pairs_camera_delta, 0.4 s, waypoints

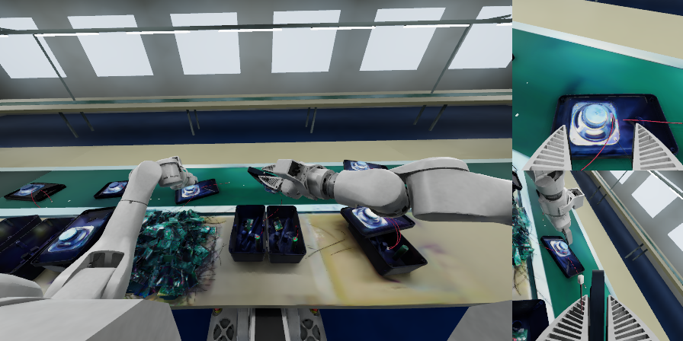R 29 12 549, -57 -9 82, 37 -92 16, 20. L -364 68 835, -23 19 96, 93 -26 27, 80. Base. Camera 654, -2 -83 -56

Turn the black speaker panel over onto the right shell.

R: position x=+15 y=+27 z=-15 rotation rx=+9.8 ry=-0.4 rz=-5.8 grip=-20 | L: position x=-6 y=+1 z=+5 rotation rx=-1.2 ry=-1.3 rz=+1.2 grip=+1 | base forward=+0 left=+0 turn_left=+0.0
